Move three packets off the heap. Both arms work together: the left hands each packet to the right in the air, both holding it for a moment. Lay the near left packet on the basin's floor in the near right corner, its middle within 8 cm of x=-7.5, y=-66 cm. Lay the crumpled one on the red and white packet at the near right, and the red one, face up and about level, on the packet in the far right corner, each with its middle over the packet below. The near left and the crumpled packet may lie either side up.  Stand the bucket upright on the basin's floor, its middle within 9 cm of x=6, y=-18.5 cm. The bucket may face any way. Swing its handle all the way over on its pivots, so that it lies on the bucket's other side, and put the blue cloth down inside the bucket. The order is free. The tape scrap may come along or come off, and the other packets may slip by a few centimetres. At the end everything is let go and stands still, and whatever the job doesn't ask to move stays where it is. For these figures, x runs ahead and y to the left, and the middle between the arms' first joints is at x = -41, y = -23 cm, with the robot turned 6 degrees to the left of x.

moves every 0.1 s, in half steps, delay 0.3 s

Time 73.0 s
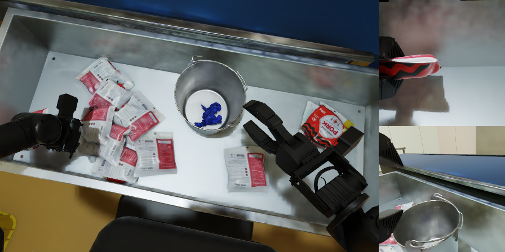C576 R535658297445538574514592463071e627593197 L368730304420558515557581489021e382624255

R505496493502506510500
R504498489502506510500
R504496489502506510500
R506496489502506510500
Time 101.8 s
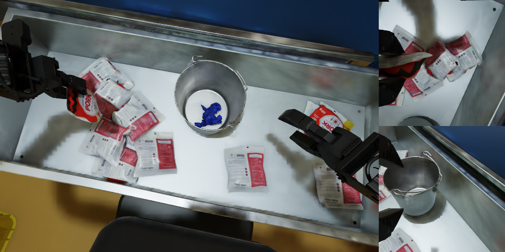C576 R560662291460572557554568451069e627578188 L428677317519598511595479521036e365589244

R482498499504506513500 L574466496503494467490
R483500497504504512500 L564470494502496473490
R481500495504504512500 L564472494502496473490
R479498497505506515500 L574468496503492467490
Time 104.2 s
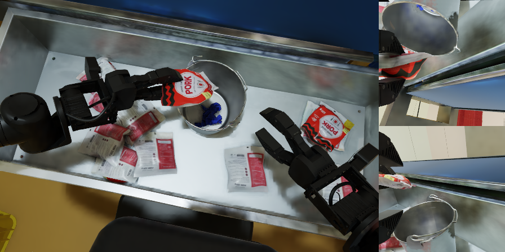C576 R543657293448535578506592462073e627585191 L498664319585542532531411534035e373605256

R489500498501502506505 L545492501501496484490
R487500496501502508500 L546492497501498484490
R489500498501502506500 L538492496500498486490
R491502497 L530490499500498490490e516530499
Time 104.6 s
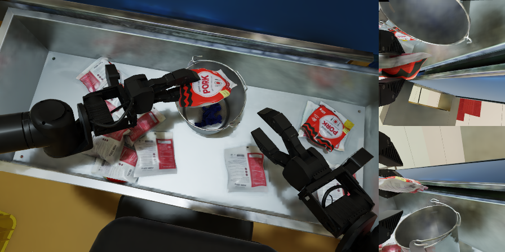C576 R540656293448530580500594465075e627588192 L508665319588532535519408534035e379613261

R494500499501500504500 L526488498500500490490e513526496
R493500497 L522486498500498490490
R493502497 L520486499501498492490
R494500499500500502500 L520486497501500492490
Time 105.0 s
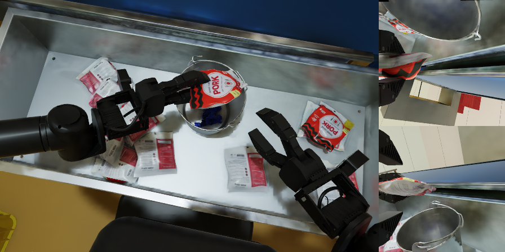C576 R539656293448527581496594466077e627589193 L515666319590526536513407534035e384619262

R494500499 L518484499503500491490
R495500497501500504500 L518486499503500491490
R495502497 L518486497501500492490
R495504497 L512488496501500494490
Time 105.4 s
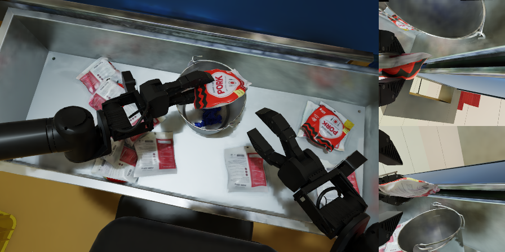C576 R539656293448526581495594466077e627590193 L517666319590524537511407534035e385621262

L508486497
L508486499
L508484499
L508484497
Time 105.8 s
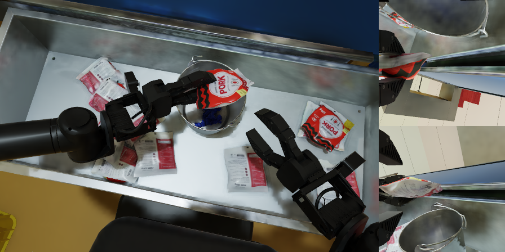C576 R538656293447525581493594466077e627590193 L518666319590522537509406534035e386622263

L506488499
L504492499
L502494500
hold
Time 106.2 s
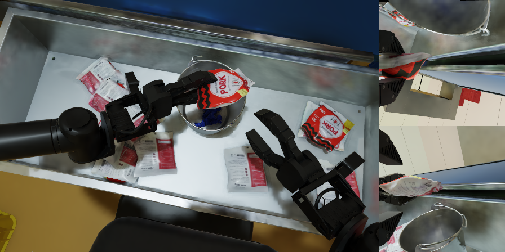C576 R538656292447525581493594466077e627590193 L519665319590521537508406533035e386622263

hold
hold
hold
R486504527
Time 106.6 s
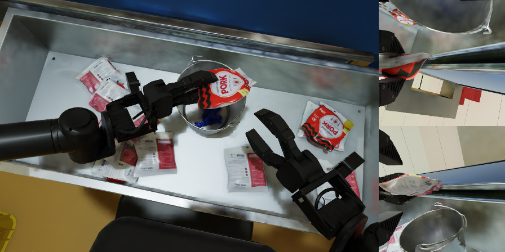C576 R538656292447525581493594466077e627591194 L519664319591520537507406533035e387622263

R472508551
R471502555
R474504551502500500488
R477508546502500500488
R478506540502500500490
R488502524
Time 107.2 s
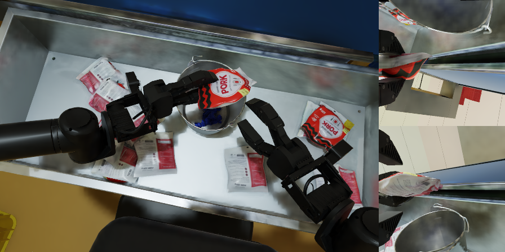C576 R533658300447526581493594466077e626598200 L519664319591520537507406533035e387622263

R489500520500502500485
R491502522500502500486
R489502520502500500489
R495502517
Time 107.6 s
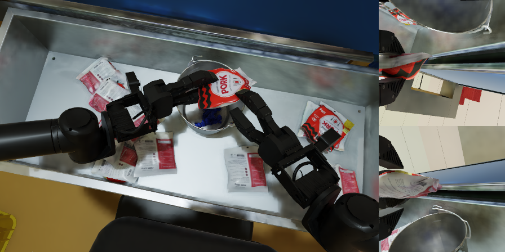C576 R529660307448526581494594466063e623605206 L519664319591520537507406533035e387622263

R494504515
R494504515
R494502513
R496502513
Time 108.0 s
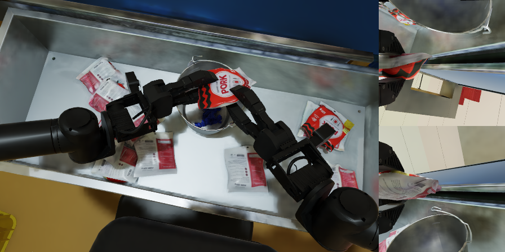C576 R527660310448525581494594467053e622607209 L519664319591520537507406533035e387622263

R498502511e496512499
R501500506500500500460e497510494
R500500502498500500460
R502502500498500500460
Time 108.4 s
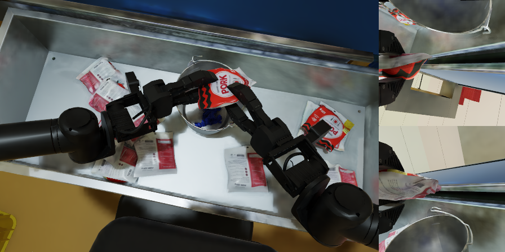C576 R526661312448525581494594467053e621609210 L519664319591520537507406533035e387622263

R500500500500500500467 L504498497
R500500500500500500469 L504498497
R500500500500500500469 L504498497
R500500500500500500469 L504498497
